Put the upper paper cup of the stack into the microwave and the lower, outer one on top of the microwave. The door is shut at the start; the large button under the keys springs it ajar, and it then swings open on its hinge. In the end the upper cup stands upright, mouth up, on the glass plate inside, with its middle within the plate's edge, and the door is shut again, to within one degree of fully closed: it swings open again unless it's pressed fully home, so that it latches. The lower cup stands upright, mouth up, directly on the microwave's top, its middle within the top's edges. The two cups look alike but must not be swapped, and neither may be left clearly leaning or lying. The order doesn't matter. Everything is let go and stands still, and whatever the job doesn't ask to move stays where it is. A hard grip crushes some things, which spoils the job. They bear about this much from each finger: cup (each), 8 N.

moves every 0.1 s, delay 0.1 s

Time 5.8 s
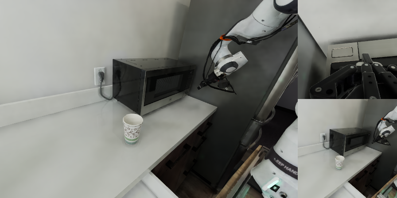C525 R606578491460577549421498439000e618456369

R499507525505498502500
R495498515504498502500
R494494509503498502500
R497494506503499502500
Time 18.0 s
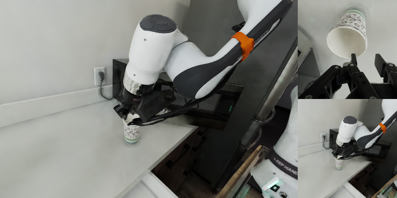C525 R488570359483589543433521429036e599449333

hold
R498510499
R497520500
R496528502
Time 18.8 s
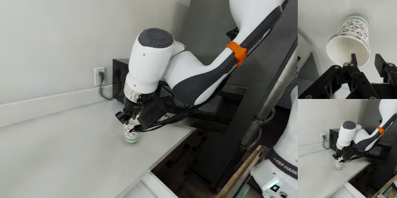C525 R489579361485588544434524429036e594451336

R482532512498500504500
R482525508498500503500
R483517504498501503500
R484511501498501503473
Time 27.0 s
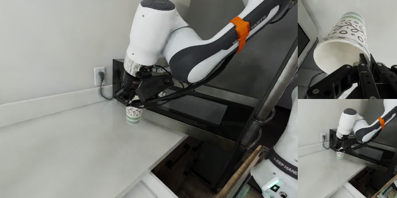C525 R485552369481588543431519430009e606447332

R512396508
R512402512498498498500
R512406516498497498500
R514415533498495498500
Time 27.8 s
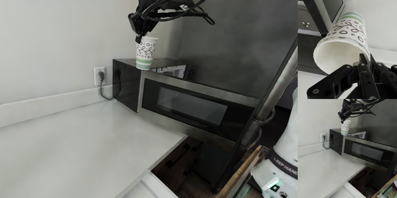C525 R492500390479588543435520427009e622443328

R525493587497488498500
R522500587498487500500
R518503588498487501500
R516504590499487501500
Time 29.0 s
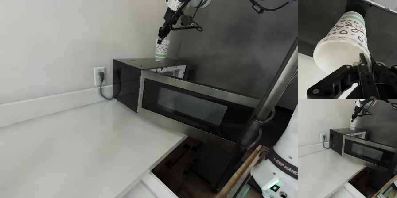C525 R515506460472590534456519412009e611447347

R490519505501497503500
R493511502501497503500
R496506500500497503500
R497502500500497503521
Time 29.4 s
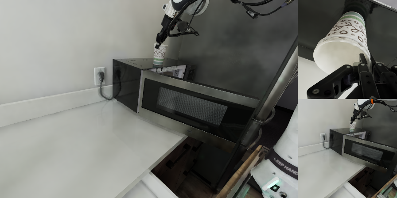C525 R514511462472590534456520412009e609448349

R497501500500497503521
R497501500500498503518
R497501500500498503507
R498501500500498502500
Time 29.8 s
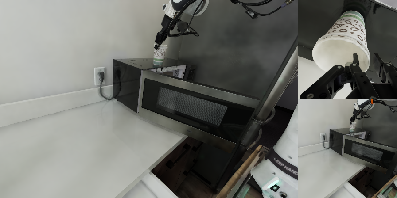C525 R513511462471589534457519412030e609448349

hold
hold
hold
hold
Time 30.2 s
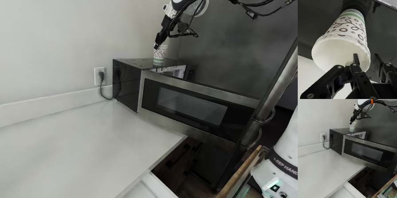C525 R513511462470589533458519411029e609448349

hold
hold
R501490500
R501481500
R502472501499500501518
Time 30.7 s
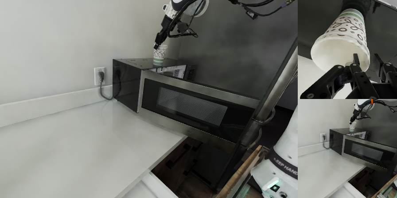C525 R513510462469589534458519411029e610448349

R503467502498500501518
R510472507493500502514
R516479512488500503505
R520485518485500504500
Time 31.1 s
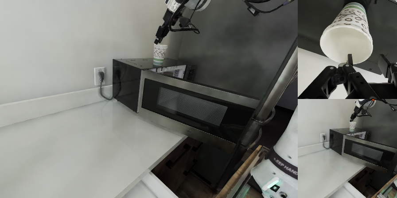C525 R514502463465589531457514411047e610448349

R520489523484500504500
R511494519488499502500
R503498513493499500500
R496501507496499499500
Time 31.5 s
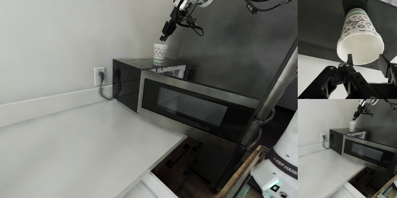C525 R521499468460589521456501410047e610449353

R493501502497499498500
R495500500497499498500
R496499500498499498500
R497499501
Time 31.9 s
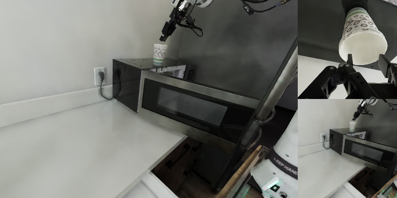C525 R520500468461590519457500410047e609450354

R498499501
hold
hold
hold
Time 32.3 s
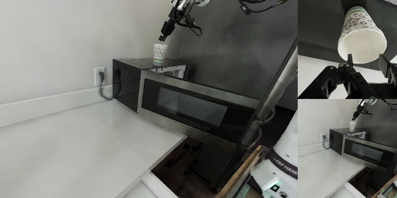C525 R519500469462591518457500409047e608451355

hold
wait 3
R499506501
R497512503
R497516503
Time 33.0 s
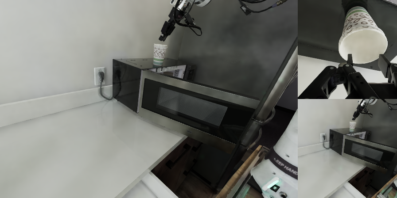C525 R519501469462591518457500410047e607451356

R497519503
R497519503
R498518502
R498517502
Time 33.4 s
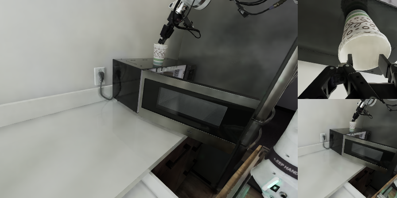C525 R519506469463591516457499410047e607452357

R498517501
R498517501
R499518501
R499514501
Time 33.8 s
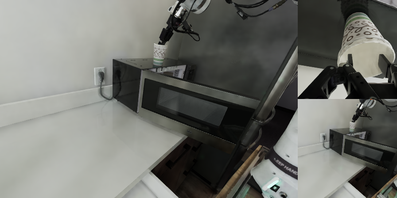C525 R518509470463591517456499410047e606452357

R500512500
R501510500
R501509500
R501509499
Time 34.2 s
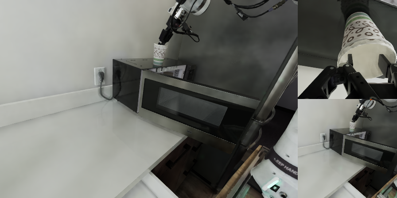C525 R518510470463591517456499410047e606452357

R501509500
R501508499
R502507497
R502507497
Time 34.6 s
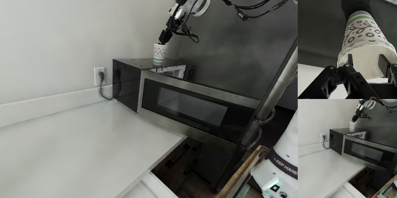C525 R518510471461590519457500410047e607452357

R502506497
R502506498
R502505498
R502505498
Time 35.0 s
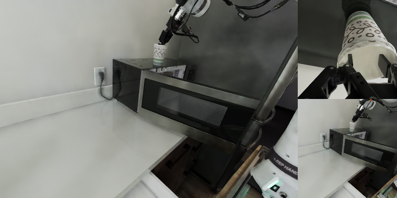C525 R518510470461590519457500410047e607452356

R502505498
R502505498
R502505498
R502505498
R502505498
R502505498
R502505498
R502498498
R502490498
R502481498
R502471499
R501455499
R501441499
R502433500
R503431501
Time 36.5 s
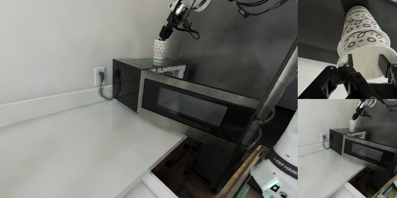C525 R517498469460590518459500409047e607452356

R504432503499502498500
R503434504499502497500
R502452507499503497500
R501470509500503497500
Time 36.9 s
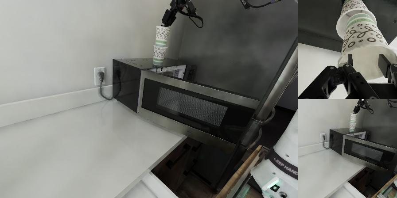C525 R518483468459589517459499409047e607452357

R501486510500503497500
R502493508499503496500
R503493507499503497500
R504491505499503497500
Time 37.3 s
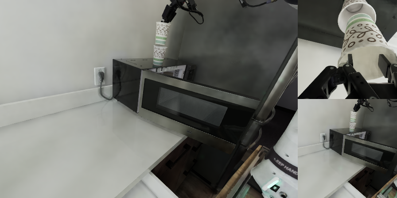C525 R517482469460590517459499409047e605454359

R503488505501502498500
R502485503
R500485502
R499488500
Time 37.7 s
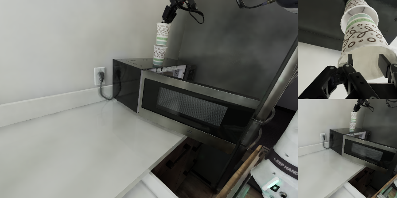C525 R518480470462591518457500410047e604455361

R499493499
hold
hold
R500502499
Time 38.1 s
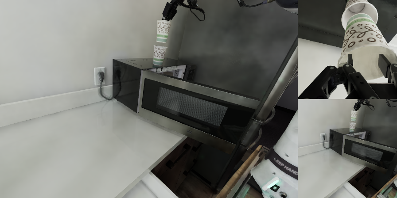C525 R518479470462591518457500410047e604455361

R500502499
hold
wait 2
R525499489
R550497479
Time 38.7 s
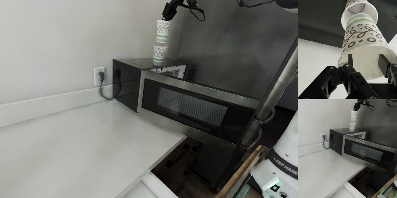C525 R518479470462591518457500410047e606454359

R573495469
R587492461
R591502456
R589514453
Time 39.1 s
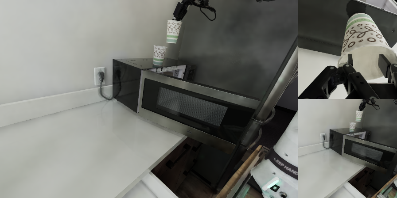C525 R539477464464592518456500410047e616448350

R573543458
R559567463
R537588473
R521600480
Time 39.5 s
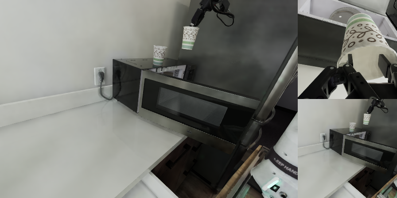C525 R558490456463591517456499410047e628443337

R510603486
R505601490502499502500
R501596491502500503500
R499593494502500504500
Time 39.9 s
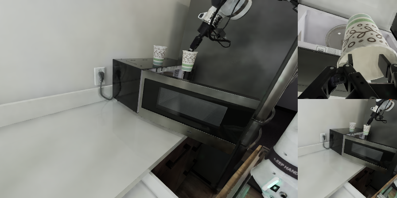C525 R561521453465592517457500410047e630443334

R498593497502500504500
R499593500502500504500
R500594502502500503500
R501595504502501502500
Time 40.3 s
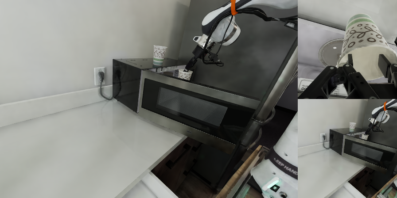C525 R560553451463591516458498409047e623445342

R502595506502501502500
R503595507503501501500
R504572509503501500500
R503550509503501499500
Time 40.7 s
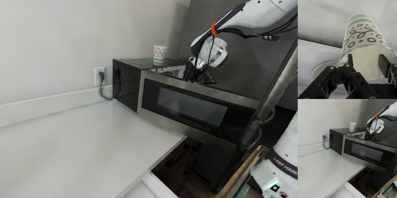C525 R561577450461591515458497409047e615448351

R501528511504501499500
R499515513504501501500
R500512513504501501500
R502514512503502501500
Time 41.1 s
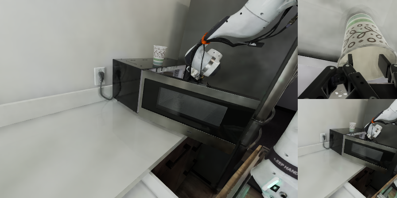C525 R560587449462591515458498409047e609452358

R503511511503502501500
R503507511503502501500
R503503511503502500500
R504503510503502500500
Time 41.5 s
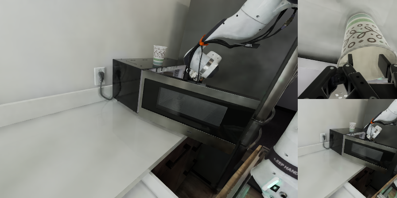C525 R560588450461591515458497409047e608453359

R504503509503502500500
R504503509503502500500
R504503508
R503503506
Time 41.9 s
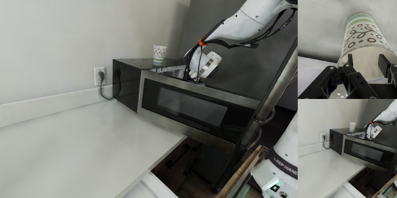C525 R560588452461590518457499410047e608453359

R502503503
R502502501
R502502500
R502502499
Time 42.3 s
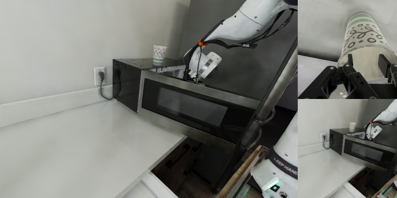C525 R561588453461590519457500410047e607453360

R502502499
R501502499
R501502499
R501502499
R501502499
R501502499
R501502499
R501502499500500499488
R501502499500500499488
R501502499500499499491
R498496499
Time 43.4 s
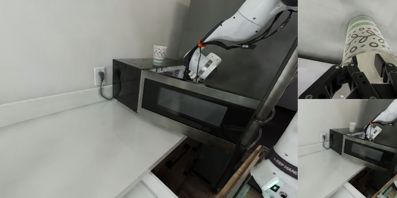C525 R562591452463591518456500410035e607454361

R497493500
R497493499
R497493499
R497493499
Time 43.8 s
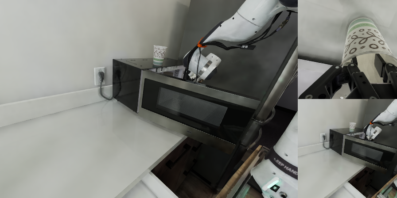C525 R561590453463591519457501410035e607454361

R498494499
R499495498
R499485497
R500476497
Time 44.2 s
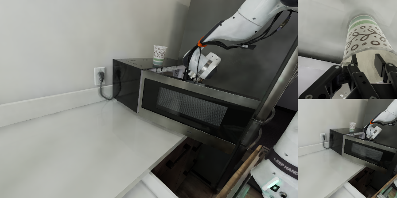C525 R561589453462591519458502409035e607453360

R501468496499501502500
R503465493498501503500
R510473487500500510540
R516482484503499516540
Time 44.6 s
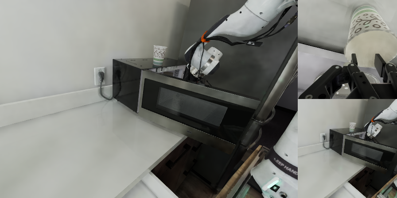C525 R560579455460589521458503409038e611451357

R521491482505497521540
R524496483507496523540
R523496485508495523529
R521494487510495524520
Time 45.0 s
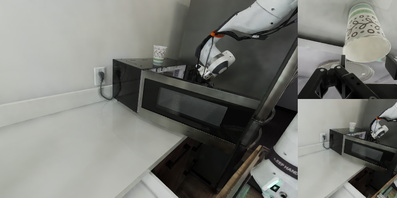C525 R567578451442578524461500408078e616448354

R513493490507497517510
R507494493505499511500
R500494495503500506500
R496495496502500504500
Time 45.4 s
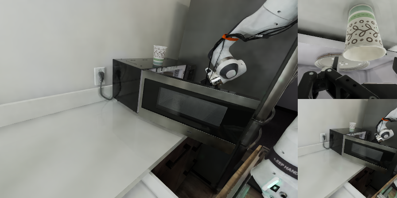C525 R571577450432569526464500407088e620448354

R497496496501500503500
R498497496500501503500
R499498497
R500499498
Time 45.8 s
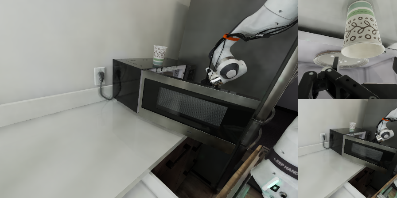C525 R570577449431567527464500407088e620448353

hold
hold
hold
hold
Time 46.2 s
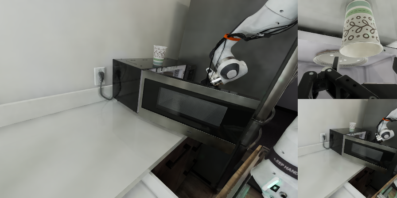C525 R570576449431567527463500407088e620448353

hold
hold
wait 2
R498514501502500505500
R497528501504500510500
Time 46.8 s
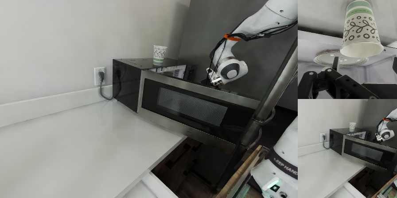C525 R569576449430566528463500407088e620448355

R499543502506500514500
R502555504506500515500
R499556508505500513500
R494552511504500511500
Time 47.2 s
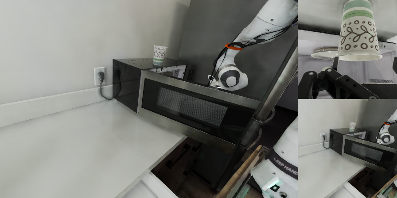C525 R568587447419550532463500407088e617453364

R486540515503500507500
R479529518501499504500
R475521518
R473515517
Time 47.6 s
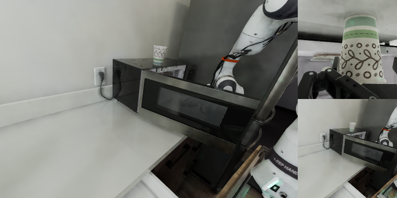C525 R565593450417545533463501407088e613459372

R480513512499500500488e484514512
R487513508498500499488e486511509
R494514505498500499490
R497513504
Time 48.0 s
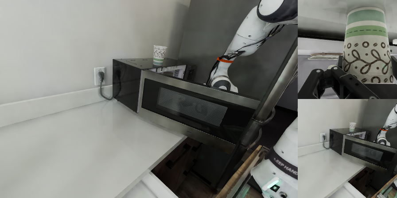C525 R560593452417544533464502407075e611460374

R500513504
R499512504
R499511503
R498508502
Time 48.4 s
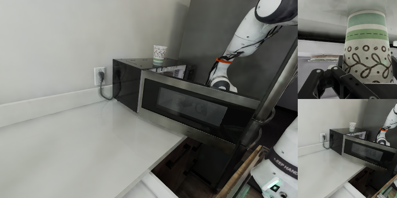C525 R560595453417545533464501407075e610462375

R498504501
hold
R499492500
R500486499
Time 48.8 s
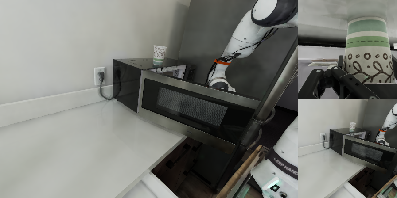C525 R559597453417545532464500407075e609463376

R500481499
R501476498
R502467496
R503460494
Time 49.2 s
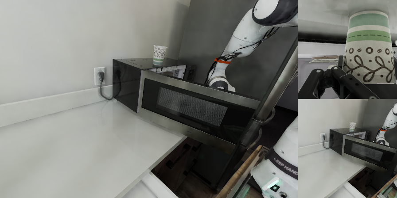C525 R558593455416544533463499407075e610461374

R504451492
R506444489500499497500
R506439487500499497500
R507437485500499497500
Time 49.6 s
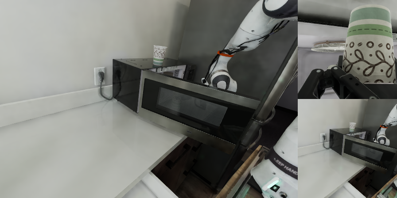C525 R557578457416543533463499407075e614455366

R508453484500500497500
R509471484500500497500
R509487483499500496500
R508497484499499496500
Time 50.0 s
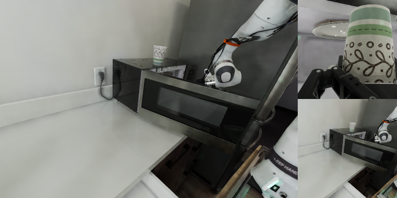C525 R558569456416542534462499407075e617451360

R508500486499499496500
R507499488500499496500
R506497491500499497500
R504495494
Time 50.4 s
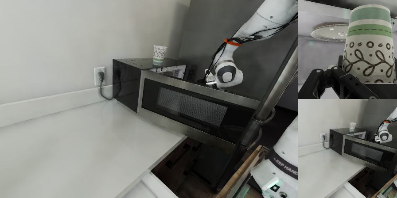C525 R559570454417545533463499407075e618450358

R502495496
R501497499
hold
R499502501
